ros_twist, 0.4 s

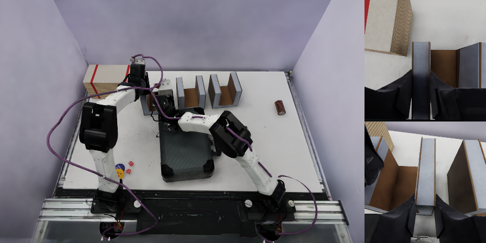R 470 124 107, 96 13 -25, 13 -99 0, 27. L 520 232 118, 77 6 -64, 11 -99 3, 28. Camera -203 21 949, 54 2 -84, 0 -100 -2

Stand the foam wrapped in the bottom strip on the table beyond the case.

right_twist: {linear: {x: 0.002, y: -0.003, z: 0.000}, angular: {x: 0.00, y: 0.00, z: -0.02}}
right_gripper: {position: 0.050}
left_twist: {linear: {x: 0.000, y: 0.003, z: 0.005}, angular: {x: 0.03, y: -0.02, z: 0.01}}
left_gripper: {position: 0.050}
